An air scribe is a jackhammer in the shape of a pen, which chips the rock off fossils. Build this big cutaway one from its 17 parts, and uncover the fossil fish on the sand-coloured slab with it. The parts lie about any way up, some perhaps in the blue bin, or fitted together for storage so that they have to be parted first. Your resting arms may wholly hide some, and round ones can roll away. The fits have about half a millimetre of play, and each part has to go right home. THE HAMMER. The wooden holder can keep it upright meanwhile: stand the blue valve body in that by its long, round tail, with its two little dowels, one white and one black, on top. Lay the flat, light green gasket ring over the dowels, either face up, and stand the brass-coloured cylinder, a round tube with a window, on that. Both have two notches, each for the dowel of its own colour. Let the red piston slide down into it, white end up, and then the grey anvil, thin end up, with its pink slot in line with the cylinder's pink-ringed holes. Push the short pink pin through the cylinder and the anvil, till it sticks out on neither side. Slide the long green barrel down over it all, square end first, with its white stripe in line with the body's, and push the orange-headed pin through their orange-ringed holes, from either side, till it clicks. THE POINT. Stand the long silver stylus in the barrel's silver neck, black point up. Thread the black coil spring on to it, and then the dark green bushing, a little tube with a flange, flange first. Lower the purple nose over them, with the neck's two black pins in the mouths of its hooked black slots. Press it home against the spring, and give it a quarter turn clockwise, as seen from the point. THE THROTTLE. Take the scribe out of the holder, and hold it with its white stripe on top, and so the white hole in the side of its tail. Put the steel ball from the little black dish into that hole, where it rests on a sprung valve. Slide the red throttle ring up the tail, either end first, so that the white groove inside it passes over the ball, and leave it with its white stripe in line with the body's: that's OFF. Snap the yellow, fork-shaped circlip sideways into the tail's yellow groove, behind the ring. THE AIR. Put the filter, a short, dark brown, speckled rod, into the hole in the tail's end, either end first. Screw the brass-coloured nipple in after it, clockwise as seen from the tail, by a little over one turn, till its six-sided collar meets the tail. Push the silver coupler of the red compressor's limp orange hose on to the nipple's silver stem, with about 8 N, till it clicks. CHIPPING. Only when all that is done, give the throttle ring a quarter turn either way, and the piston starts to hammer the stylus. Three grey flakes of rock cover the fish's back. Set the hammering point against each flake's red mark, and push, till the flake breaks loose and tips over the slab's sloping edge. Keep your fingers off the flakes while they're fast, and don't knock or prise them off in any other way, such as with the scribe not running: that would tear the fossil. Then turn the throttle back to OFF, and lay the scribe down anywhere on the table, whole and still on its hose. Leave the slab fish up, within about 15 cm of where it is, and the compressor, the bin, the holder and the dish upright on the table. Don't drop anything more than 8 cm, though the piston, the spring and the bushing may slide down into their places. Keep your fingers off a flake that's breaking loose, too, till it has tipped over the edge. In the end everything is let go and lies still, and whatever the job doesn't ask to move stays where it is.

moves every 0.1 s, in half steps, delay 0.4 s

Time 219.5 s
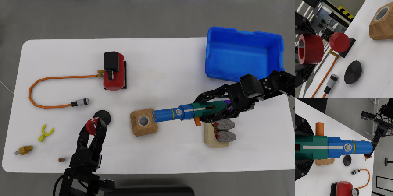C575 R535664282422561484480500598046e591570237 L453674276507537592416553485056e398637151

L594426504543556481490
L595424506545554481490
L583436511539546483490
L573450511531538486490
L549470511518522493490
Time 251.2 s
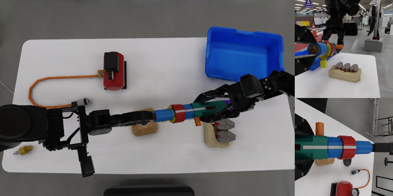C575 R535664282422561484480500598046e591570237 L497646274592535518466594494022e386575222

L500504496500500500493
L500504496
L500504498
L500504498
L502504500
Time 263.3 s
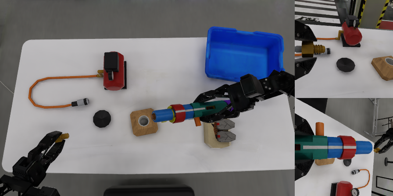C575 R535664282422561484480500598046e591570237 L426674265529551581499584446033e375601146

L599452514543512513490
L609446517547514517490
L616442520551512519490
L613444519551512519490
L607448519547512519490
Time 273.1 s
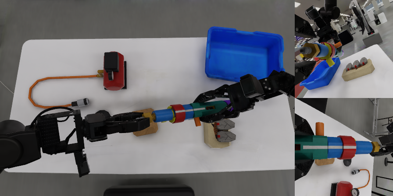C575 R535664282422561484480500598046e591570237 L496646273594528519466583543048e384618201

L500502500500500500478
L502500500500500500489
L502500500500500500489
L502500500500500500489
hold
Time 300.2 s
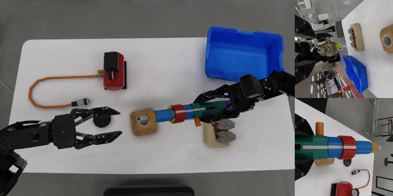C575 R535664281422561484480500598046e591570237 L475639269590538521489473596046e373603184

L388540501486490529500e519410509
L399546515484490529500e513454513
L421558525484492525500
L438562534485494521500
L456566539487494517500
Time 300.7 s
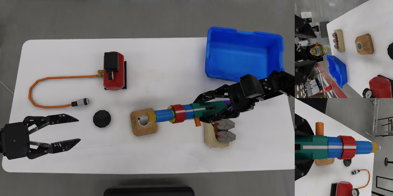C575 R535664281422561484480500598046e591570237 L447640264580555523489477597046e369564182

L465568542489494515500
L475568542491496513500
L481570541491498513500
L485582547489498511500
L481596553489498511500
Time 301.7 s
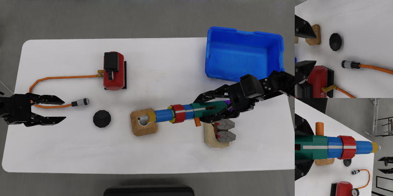C575 R535664281422561484480500598046e591570237 L422677288556581515483494598046e380571213

L498560528
L499532514
L502514500
hold
hold
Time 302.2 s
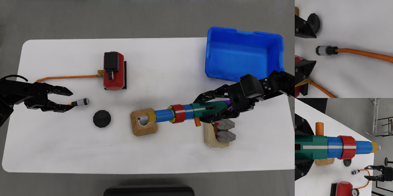C575 R535664281422561484480500598046e591570237 L420698301553584511481499598046e393587229

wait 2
L510510499500500502500
L516520501498496502500
L522528499
L522530499
L518528499500498502500
L514520499
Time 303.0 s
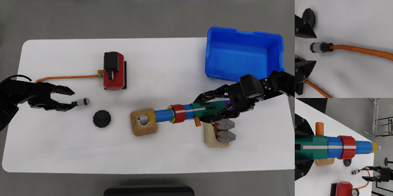C575 R535664281422561484480500598046e591570237 L421700302552585511480499598046e396591230

L512516497
L508518497
L508516499
L508514501
L508510501
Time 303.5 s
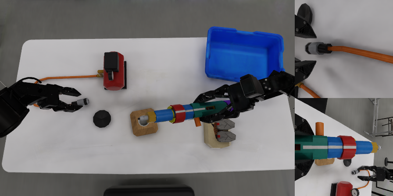C575 R535664281422561484480500598046e591570237 L425706302551585512478499598046e399594232

L506510500
L506510500
L506506500500500498470
L504502500500500498470
L502502498498500500478
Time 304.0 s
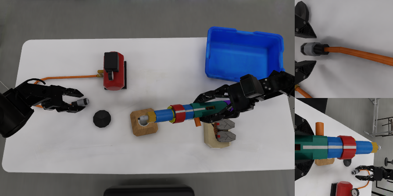C575 R535664281422561484480500598046e591570237 L427709302551585512478499598046e401597232

L502502498498500500490
L502502500500500500490
L500502498500500500490
hold
hold
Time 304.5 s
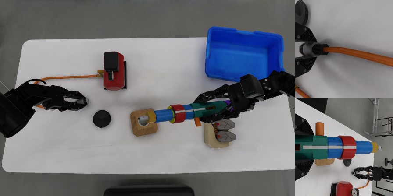C575 R535664281422561484480500598046e591570237 L428710302551585512478500598028e401598233

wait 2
L500494498
L500488498
L506462498496500502490
L512438499496498502490
L534418494490498503490
L549416479482498505490
L570406471476498506490
L576402465472498508490
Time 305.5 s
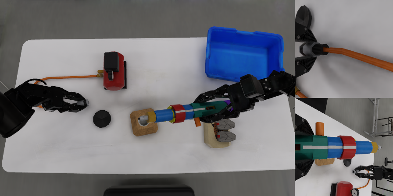C575 R535664281422561484480500598046e591570237 L429706300551586509478503597028e400592233

L580398465472498508490
L578400465474498508490
L578402465474498508490
L578402465472498508490
L578402465472498508490
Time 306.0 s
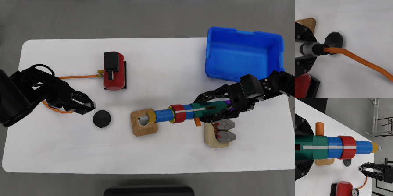C575 R535664281422561484480500598046e591570237 L443686291545589492473522594028e403570235

L576402465474498508490
L572408469476498508490
L570414471476496508490
L568422473478496507490
L569428477480498507490e557492506
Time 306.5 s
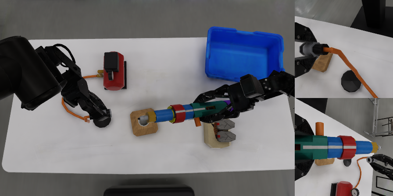C575 R535664281422561484480500598046e591570237 L463662278539586468468545583028e418555239

L549456491488498503490e530506506
L536482500
L514496501
L508496501
L502498502
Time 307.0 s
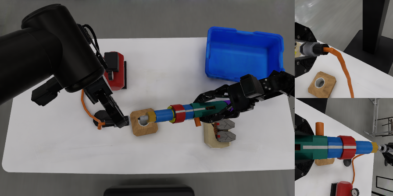C575 R535664281422561484480500598046e591570237 L479643270535580451462560571028e433548240

L502498502
L502496502
L502496502
L502498502
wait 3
L502498502
L506500504
L510502503
L514502503e497522508
L512504501e493524509
L514504503
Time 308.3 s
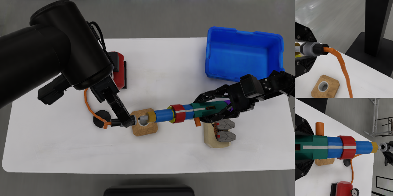C575 R535664281422561484480500598046e591570237 L483642270535580451462560570028e435549241

L510504501
L508506501
L508506501e494518506
L508506499e492522507
L510504499
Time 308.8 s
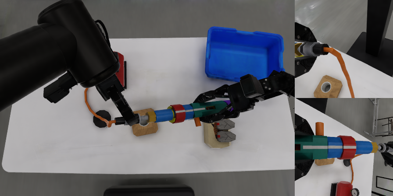C575 R535664281422561484480500598046e591570237 L486642271536580451462560570028e436552242

L506504500
hold
hold
hold
hold
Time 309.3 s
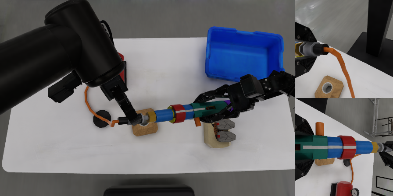C575 R535664281422561484480500598046e591570237 L487643272536579451462560570028e436555243

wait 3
L504502502
L508504501
L512504501
L512504503
L512504501e498518506
L512502501e494520506
L514502501
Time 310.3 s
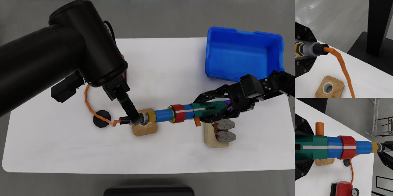C575 R535664281422561484480500598046e591570237 L489643272535580451462560570028e437556243

L512502501
L510502499
L506500500
L504500498
L504500498
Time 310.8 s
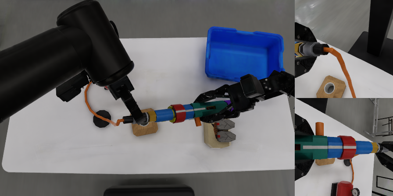C575 R536664282422561484480500598046e591570237 L491644273535580451462560570028e437559244

L504500500
L504500500
L504500498
L504500498
L504500500
L504500500
L504500498
L504500498
L504500500
L504498500
L504500500
L504500498500500498514
L504500498500500498513
L502500500500500498510
R506504502
R506504502
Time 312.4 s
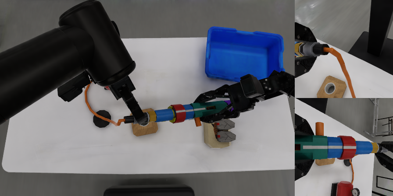C575 R536664281422561484480500598046e591570237 L491645273535580451462560570028e438559245

R506504500
R504502500
hold
hold
hold
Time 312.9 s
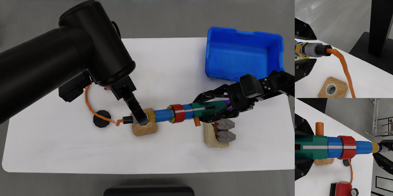C575 R535664282422561484480500598046e591570237 L492645273536579451463561570039e438559245

hold
L496492504
L493484509
L489468523502502504500
L488456533504506506500
L512464537519518513539
L532476536532526522539
L553486519539530515529
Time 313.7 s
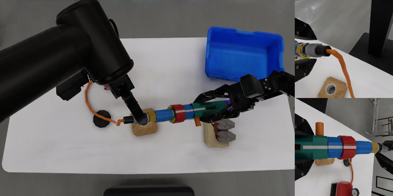C575 R535664281422561484480500598046e591570237 L491642273536579450463561570039e439559244

L559494510544528505511
L554496496544524497500
L548496491544520493500e446486496
L539498485542516491500e438502500
L543504479539514489500
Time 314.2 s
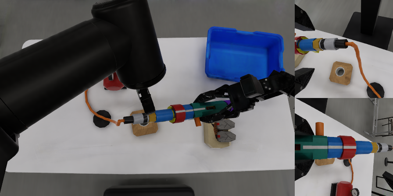C575 R535664281422561484480500598046e591570237 L497638282517593467471537588076e447553242

L534508476536510494500
L528510476532510496500
L529514478534510500500
L529518478536508504500
L530524472535510510500
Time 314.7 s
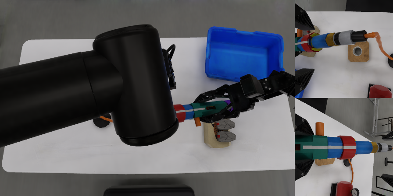C575 R535664281422561484480500598046e591570237 L507639281519598505485498599077e437550241

L530530472533510516500
L523528476525508516500
L515524483519508515500
L506512494511504509500
L502504496
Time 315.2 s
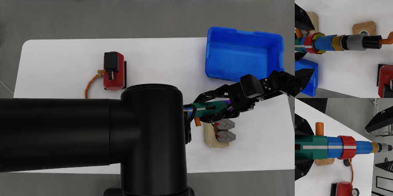C575 R535664281422561484480500598046e591570237 L514643277517592536493465593077e438552242

L500496504
hold
Le496506502
Le496508502
hold
